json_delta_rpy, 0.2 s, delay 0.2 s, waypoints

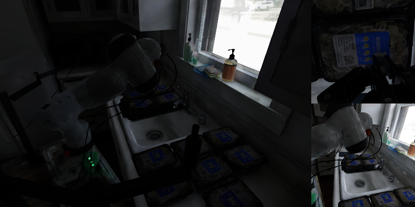R 445 239 143, -1 1 -100, -94 34 2, 15. Camera -92 -675 673, 54 66 -53, 78 -63 0

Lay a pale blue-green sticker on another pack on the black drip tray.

{"arm": {"position": {"x": 1.6, "y": -13.6, "z": -0.6}, "rotation": {"roll": 0.1, "pitch": -0.6, "yaw": 1.4}, "grip": 0.00}}
